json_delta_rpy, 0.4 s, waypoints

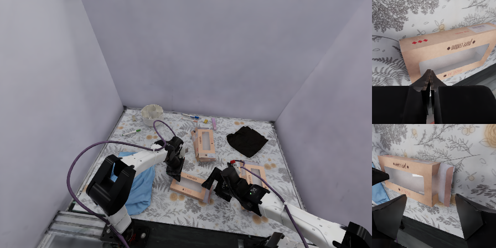R 213 -55 69, 48 41 -78, -17 -83 -54, 84. L 248 105 47, 0 -38 -93, -21 -91 37, 0. Camera -42 64 805, 66 4 -75, 10 -99 3

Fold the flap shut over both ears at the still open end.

{"right": {"position": {"x": 4.2, "y": 6.6, "z": -24.6}, "rotation": {"roll": -1.0, "pitch": -0.1, "yaw": -1.8}}, "left": {"position": {"x": -0.9, "y": 8.3, "z": -8.8}, "rotation": {"roll": 2.4, "pitch": -0.3, "yaw": 0.0}}}
